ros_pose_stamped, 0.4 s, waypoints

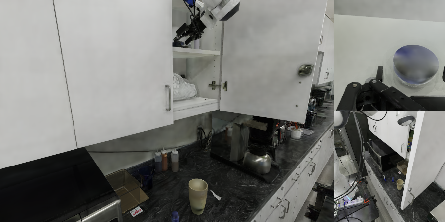R 804 -88 837, 86 12 -50, 14 -99 0, 86. Camera 147 513 685, 77 -59 -23, -61 -79 -2
pose: {position: {x: 0.8043, y: -0.0878, z: 0.8375}, orientation: {x: -0.863, y: -0.061, z: -0.500, w: 0.037}}
gripper: {position: 0.0861}

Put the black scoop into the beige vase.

pose: {position: {x: 0.7395, y: -0.0967, z: 0.8599}, orientation: {x: -0.849, y: -0.121, z: -0.509, w: 0.072}}
gripper: {position: 0.0855}
